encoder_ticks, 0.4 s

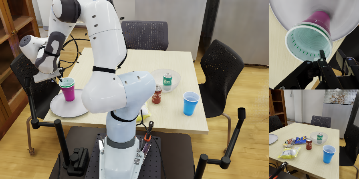R joints 30 35 19 -112 -58 140 71, 464 437 144, 39 -15 -91, -28 92 -27, 27. Camera -620 -103 919, 80 7 -60, 9 -100 0
2395,2444,2260,775,1386,3644,2856,27

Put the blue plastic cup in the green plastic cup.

2385,2411,2271,752,1402,3638,2844,30
